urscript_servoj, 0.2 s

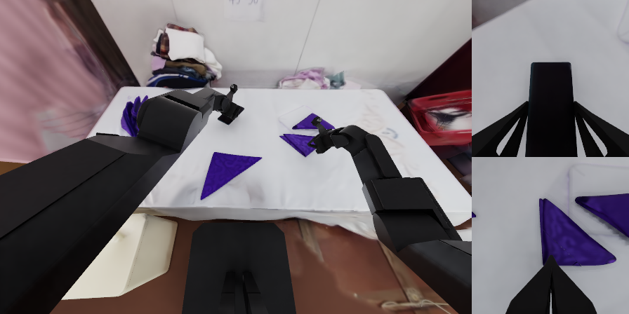R joints -20 30 6 -68 -27 41 58, 594 -325 68, 40 27 -87, 58 -82 1, 0. L joints 63 7 -20 1 4 -23 -28, 787 45 82, 47 -31 -83, -56 -83 -1, 72. Torso joints 62. Base. Camera 218 22 602, 50 0 -87, 0 -100 0
servoj([-0.3499, 0.5169, 0.1079, -1.1893, -0.4795, 0.7092, 1.0118]) # right
rq_move(255) # right
servoj([1.1051, 0.1173, -0.3540, 0.0134, 0.0738, -0.4059, -0.4820]) # left
rq_move(72) # left
set_torso([0.062])
set_base([0.000, 0.000, 0.0000])

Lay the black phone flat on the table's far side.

servoj([-0.3498, 0.5205, 0.1013, -1.2083, -0.4987, 0.7066, 1.0388]) # right
servoj([1.1051, 0.1173, -0.3540, 0.0134, 0.0738, -0.4063, -0.4830]) # left
rq_move(178) # left
set_torso([0.065])
set_base([0.000, 0.000, 0.0003])
